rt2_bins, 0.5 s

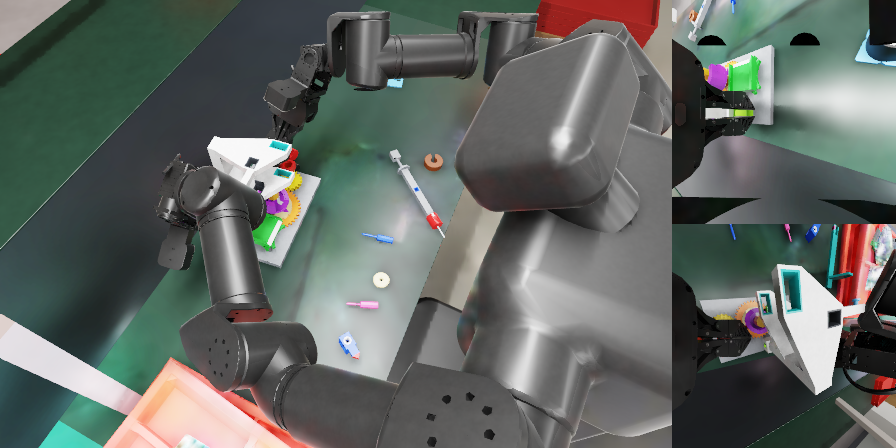R 522 -165 108, 20 49 -85, 98 -8 19, 0. L 557 -26 38, 5 -39 -92, 99 15 -1, 12. Camera 101 321 886, 25 -46 -85, -88 -47 0

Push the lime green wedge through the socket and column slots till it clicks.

0 159 139 110 137 163 136 255 128 128 128 128 128 128 255
